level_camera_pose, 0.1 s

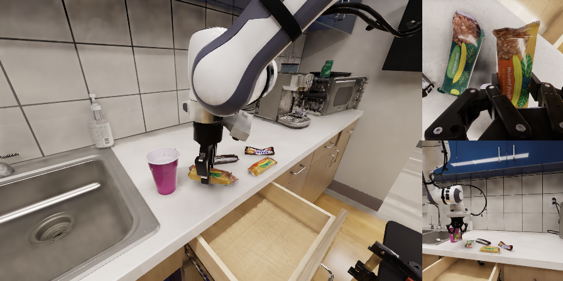R -4 292 393, 0 100 2, -23 2 -97, 43. Camera 541, 1 42 91, 100 -2 0
R499573348500600502477502403043

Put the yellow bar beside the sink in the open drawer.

R500571347500600500476500403002
